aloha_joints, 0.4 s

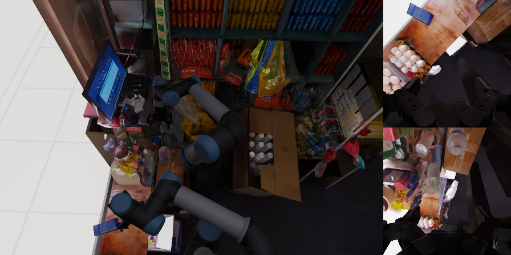R joints -232 -112 124 -80 -71 23, 311 -289 567, 4 48 -87, -98 -15 -13, 85. L joints -203 -116 115 -90 -90 17, 337 237 658, 2 -1 -100, -65 -76 -1, 85. Camera 77 434 1805, 3 -51 -86, -100 -7 0
[-3.552, -2.025, 2.007, -1.575, -1.574, 0.298, 1.00, -4.050, -1.947, 2.169, -1.402, -1.236, 0.404, 1.00]

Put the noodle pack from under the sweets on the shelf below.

[-3.552, -2.025, 2.007, -1.575, -1.574, 0.298, 1.00, -4.636, -1.847, 2.360, -1.199, -0.856, 0.528, 1.00]
